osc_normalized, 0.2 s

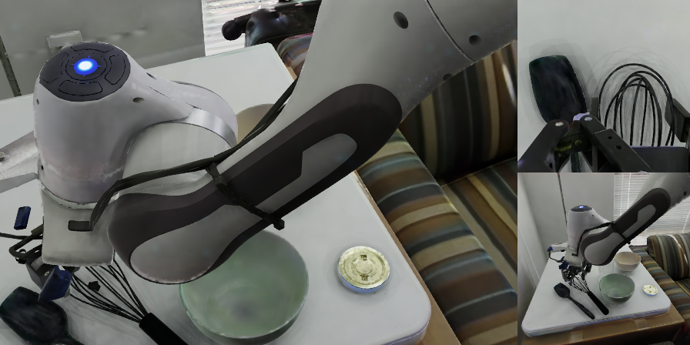R 758 265 37, 23 7 -97, -5 -100 -8, 65. Camera 329 478 683, 41 -54 -74, -80 -61 0

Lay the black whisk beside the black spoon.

[-0.001, 0.000, -0.030, 0.000, 0.000, 0.000, 0.44]
